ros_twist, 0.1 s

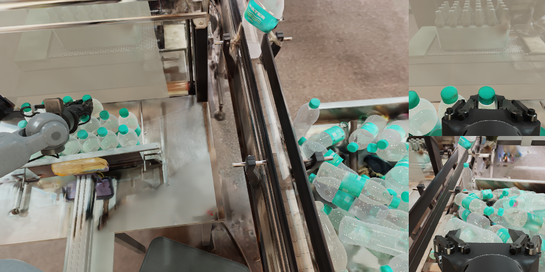R 300 -566 407, 69 41 -60, 51 -86 -1, 89. L 553 514 206, 75 31 -58, 38 -92 0, 29. Camera 134 -59 984, 46 15 -87, 31 -95 0

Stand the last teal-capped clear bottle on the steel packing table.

right_twist: {linear: {x: 0.000, y: 0.000, z: 0.000}, angular: {x: 0.00, y: 0.00, z: 0.00}}
right_gripper: {position: 0.089}
left_twist: {linear: {x: -0.006, y: -0.004, z: 0.000}, angular: {x: 0.00, y: 0.00, z: 0.00}}
left_gripper: {position: 0.000}
